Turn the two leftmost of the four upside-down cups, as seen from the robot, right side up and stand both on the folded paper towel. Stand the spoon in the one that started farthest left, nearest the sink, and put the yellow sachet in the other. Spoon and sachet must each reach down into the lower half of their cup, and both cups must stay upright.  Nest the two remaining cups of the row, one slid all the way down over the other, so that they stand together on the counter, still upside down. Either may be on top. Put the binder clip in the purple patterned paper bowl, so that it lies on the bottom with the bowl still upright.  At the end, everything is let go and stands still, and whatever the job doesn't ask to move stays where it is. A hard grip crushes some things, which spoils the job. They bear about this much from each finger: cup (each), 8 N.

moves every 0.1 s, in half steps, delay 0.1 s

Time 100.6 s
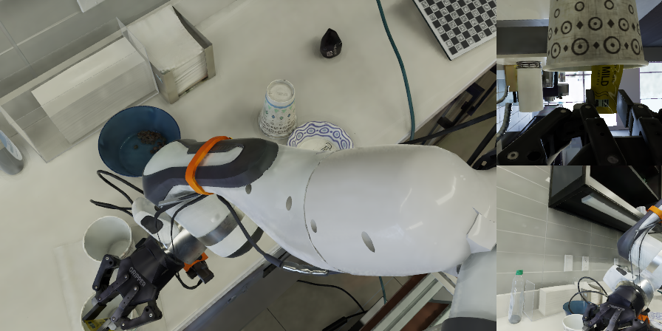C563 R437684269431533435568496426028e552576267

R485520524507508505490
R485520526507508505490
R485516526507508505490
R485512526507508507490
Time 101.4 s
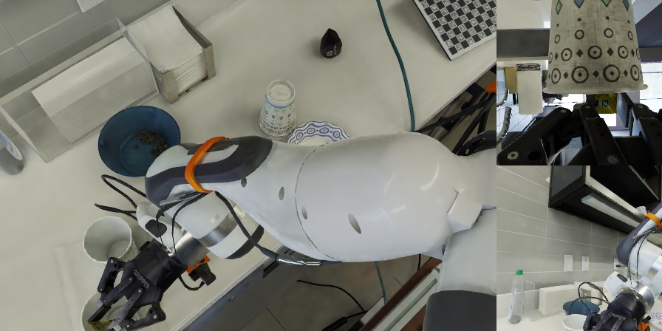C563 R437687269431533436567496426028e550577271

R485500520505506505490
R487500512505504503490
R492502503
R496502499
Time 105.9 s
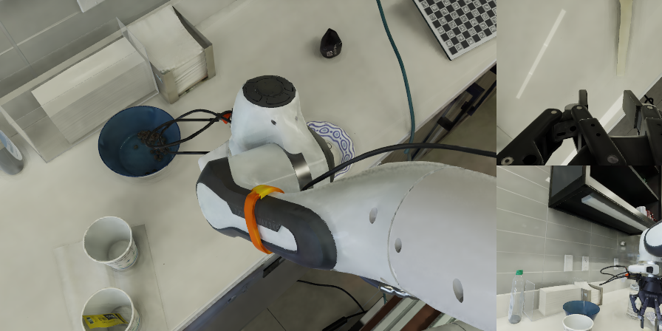C563 R498704326492599492595505470042e561574249

R541536519510496486500
R536532515509498489500
R534528514509498489500
R532526512509500489500
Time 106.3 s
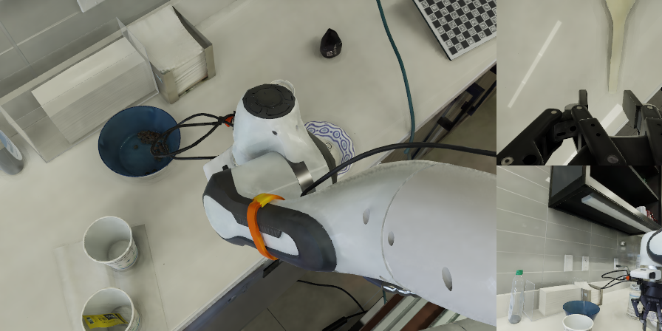C563 R501707327495600496596504473042e560574251

R532526512507500489500
R532526510507502489500
R527522508505502489500
R525518505505504491500
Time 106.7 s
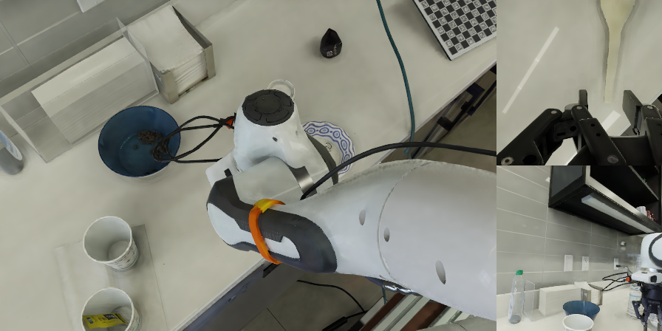C563 R502709329497600499597502474042e560574252

R521514503503504494500
R521512503503504494500
R521512503501504494500
R520512501501504494500
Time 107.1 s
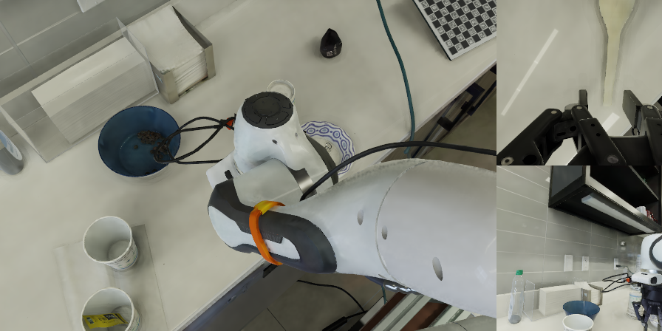C563 R503710329498600499597502474042e560574252

R518510502501502494500
R512506500
R504504501
R500500500
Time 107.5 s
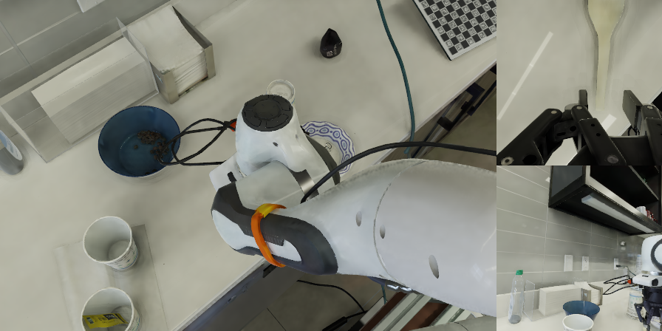C563 R505711329501600500596499473042e559574253

hold
hold
hold
R500514502500500500490
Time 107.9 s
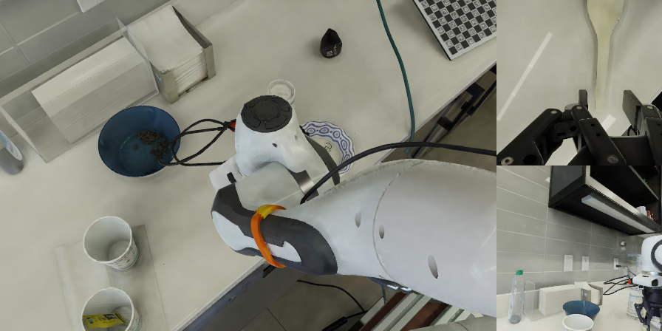C563 R505711329501600500596499473040e559574253

R501526504500498500490
R501536504500498500493
R500532502
R500528500
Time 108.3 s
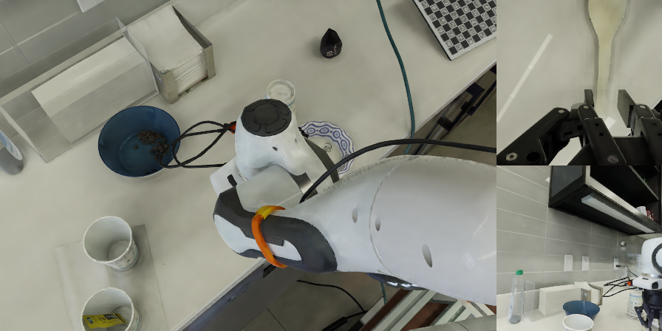C563 R505715330501600500597499474031e559574256

R498524500
R498522500
R500516500
R500516500
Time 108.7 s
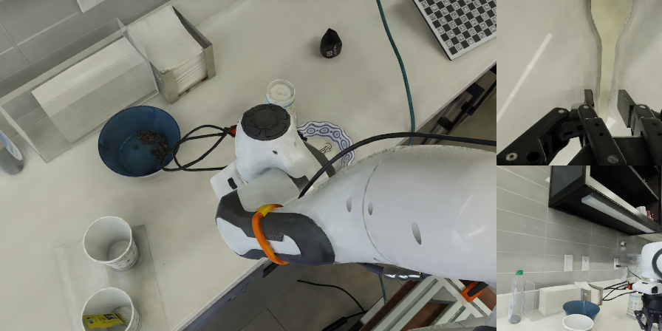C563 R505717330501600500597499474031e558574260

R502516500
R502514500
R502514498
R502510498
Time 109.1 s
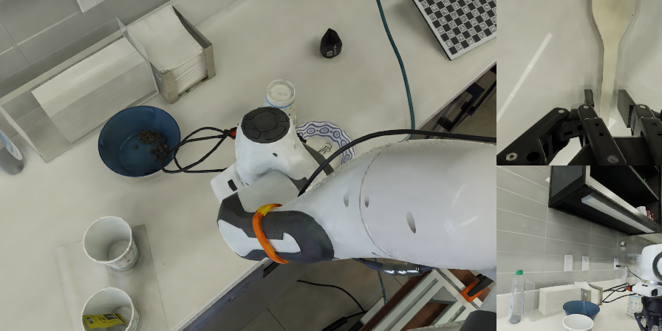C563 R505719330501600500597499474031e558575262

R502508500
R502506500
R502506500
R502506500
R502506500
R502506500
R502506500
R502506498
R502506498
R502506498
R502506498
R502506498
R502506498
R502506498
R502506498498500500469
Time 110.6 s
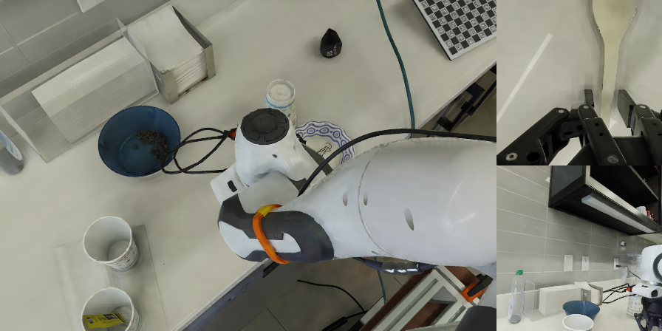C563 R505719330501600500597499474030e558575262

R502508498498500500469
R502506498498500500472
R501500494498500500483e501500496
R500500500500500500489
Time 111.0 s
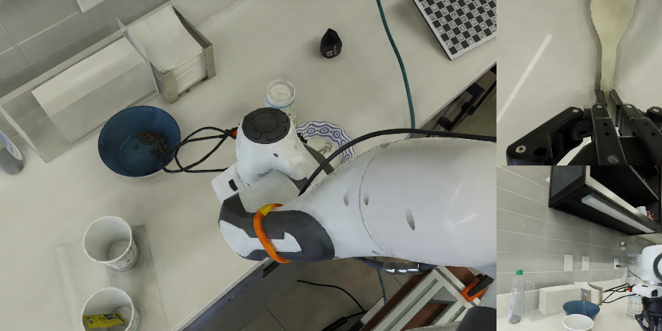C563 R505719330501600500596499474010e558575262

R500500500500500500489
R500500500500500500489
hold
R500486500
R500470500
R500454500
R500436498
R499412496
R499392496
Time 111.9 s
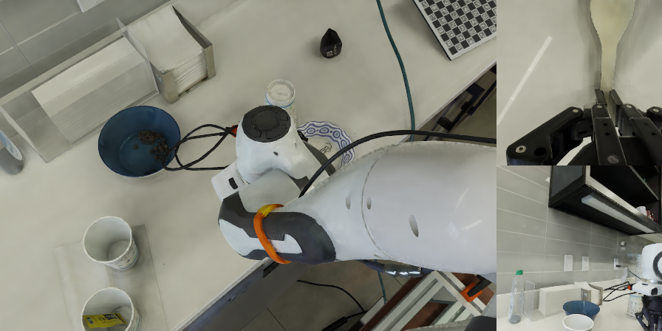C563 R506716331501600501596499472010e558574258

R497406492
R494430489
R492454485496496503490
R492470483494496503490
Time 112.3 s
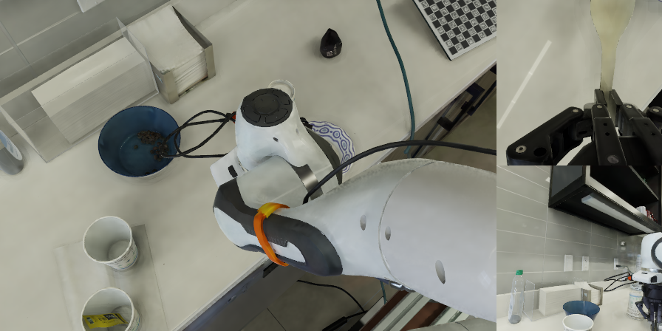C563 R507707332503600504596498472010e560574250

R492478483492496503490
R492480483493496505490
R490480487495496505490
R493482493
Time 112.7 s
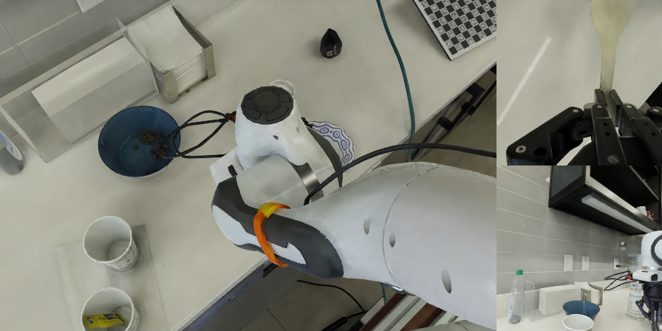C563 R506706331501600501596499473010e560574249

R497488496
R500496498
hold
R500504500
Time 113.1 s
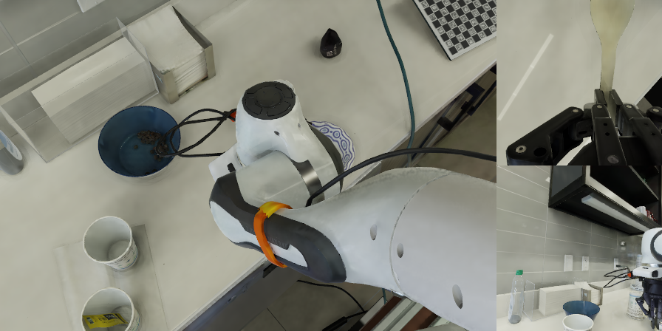C563 R505703330500600501596500474010e561574247

R502504500
R500504500
R500504500
R500504500
R500504500
R500504500
R500504500
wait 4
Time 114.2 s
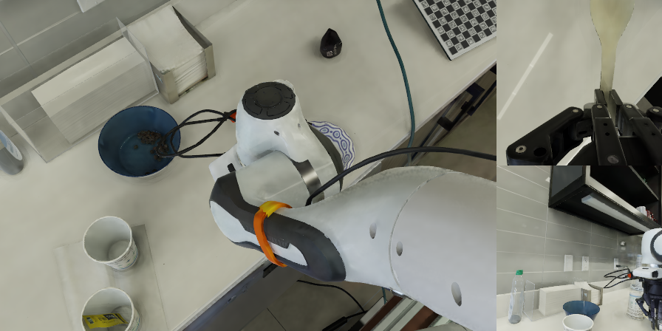C563 R505704330500600500596500473010e561574248

hold
R475482493493506507490
R449462485486510514490
R420434473477516521490
R401410467469520526490
R394394464466522529490
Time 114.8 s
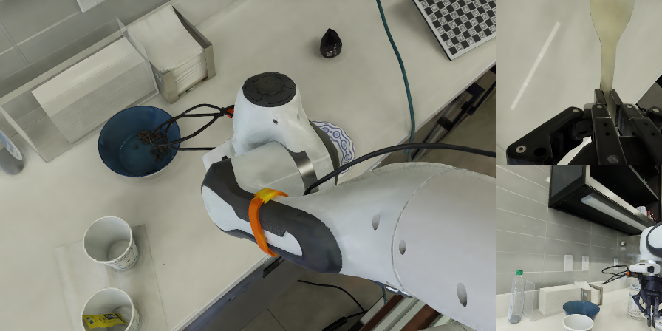C563 R497698327491599491594505466010e562574248

R394388464464524531490
R396388464462526529490
R400390463462528529490
R400396463459528528490
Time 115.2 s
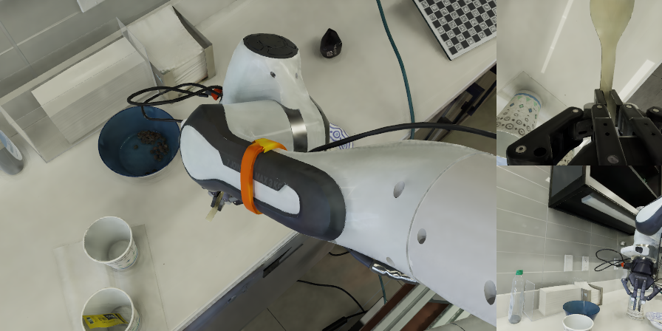C563 R481682321472593475587514453010e563574248

R400400461459530528490e511498525
R398406463459528526490
R396412464457528526490
R394420464455528524490
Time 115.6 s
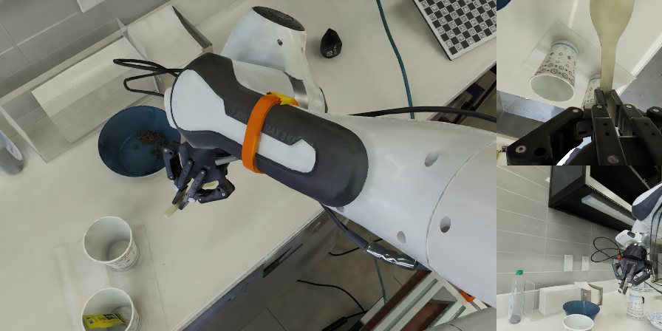C563 R464666315451579463576517437010e564574250

R392426464455526524490
R399438467457524522490
R403446471460522520490
R422458476466518515490
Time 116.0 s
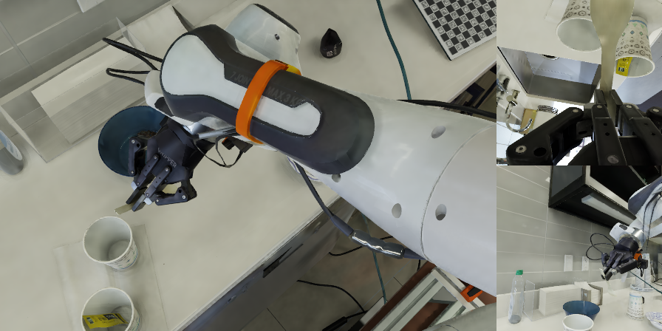C563 R449656310436563456565514425010e563574253

R420466477466516515490
R416472475466516517490
R422480478470514514490
R418500479468516514490
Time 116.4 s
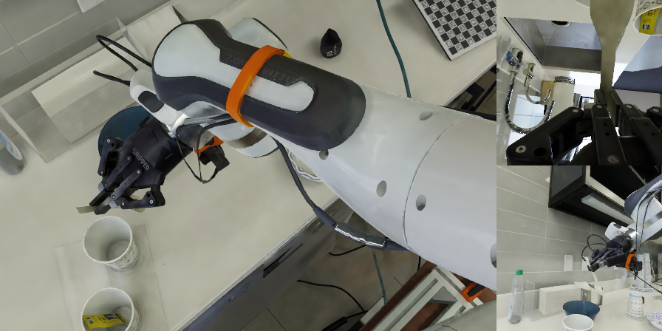C563 R439651306427549452559509420010e562574257

R412516480468518516490
R427540486474516514490
R450560491479510511490
R474582500489506506490
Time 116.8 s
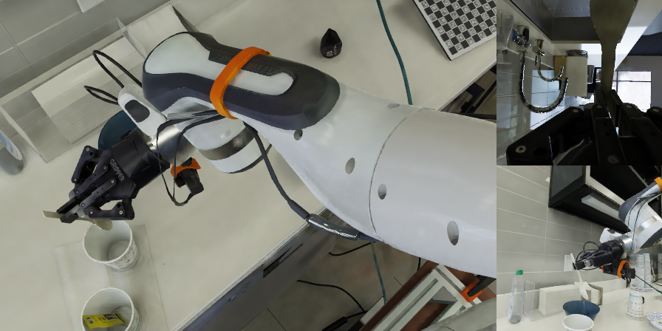C563 R428654303420534451552501415010e557575263

R488596504496504503490
R497606505
R500610500
R500582498
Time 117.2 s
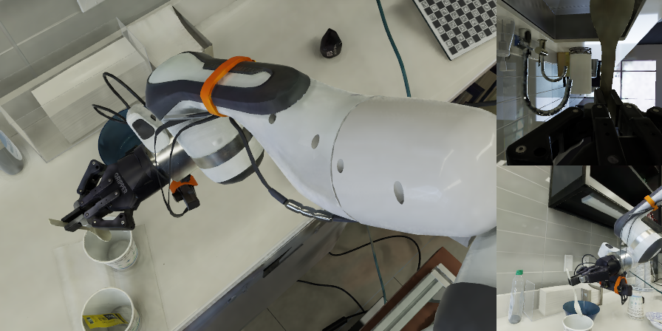C563 R428666304419532451551500414010e553577270

R499576496
R499570496
R502566498
R501552496
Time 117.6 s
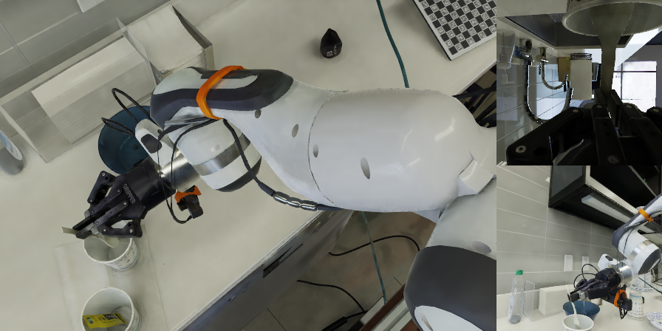C563 R428677305418531451551500414010e550579276

R501548496
R501542496
R501540496
R502538498
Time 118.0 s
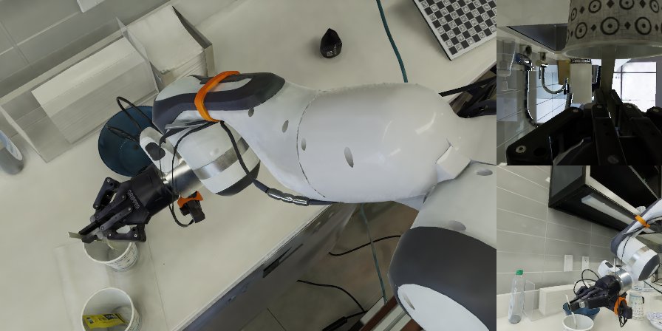C563 R428681305418531451551500414010e549580279

R502534498
R502532498
R500530498
R500530498
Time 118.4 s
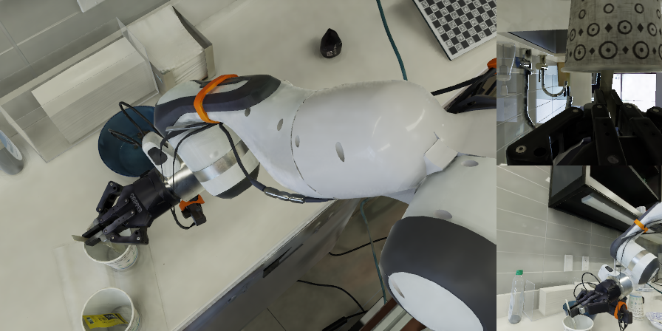C563 R429685304418532451551500414010e547581281

R500526498
R500522498
R500516500
R500512500
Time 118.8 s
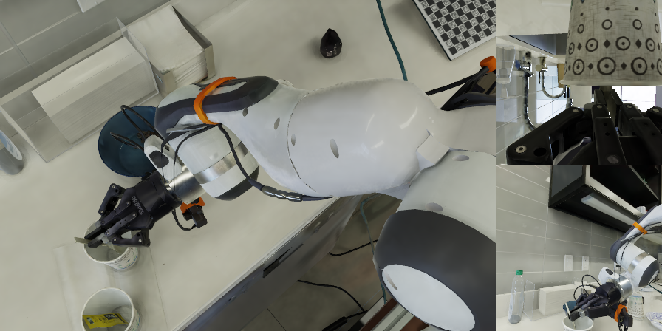C563 R429686304419531451551500414010e547582282

R500510500
R498510500
R498508498
R497506496
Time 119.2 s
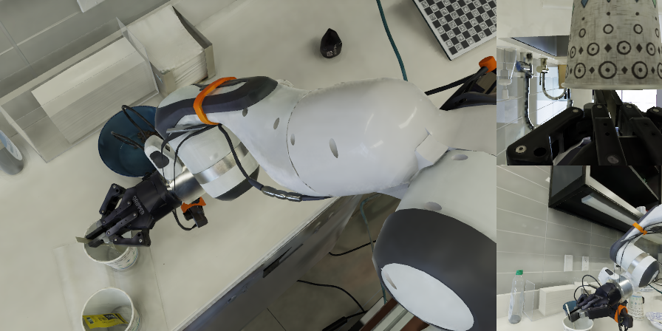C563 R429687305418532452551500414010e547582282

R497504496
R499502496
hold
hold
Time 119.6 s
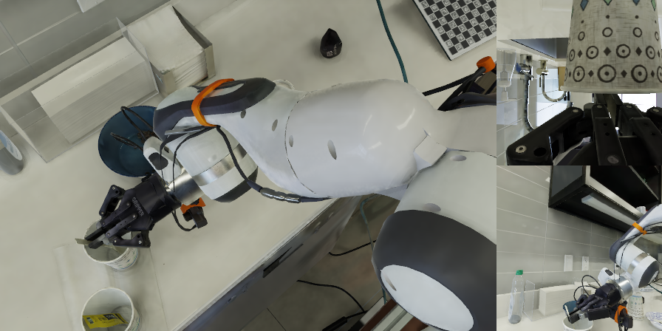C563 R429688304419533452551500414010e547582282

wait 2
R500500500500500498535
R500500500500500498535
R500500500498500500534
R500500500498500500524
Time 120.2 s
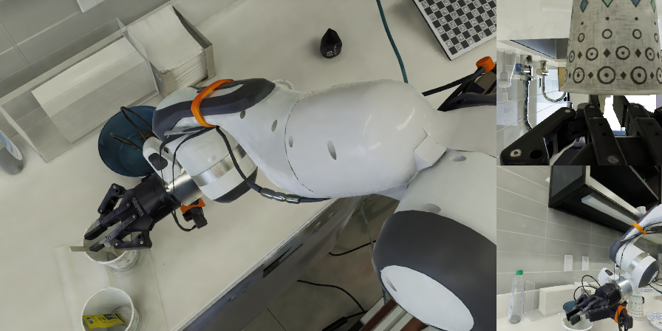C563 R429688304419533452551500414031e546582282

R500500500498500500515
R500498500498500500505
R517478510
R533456520
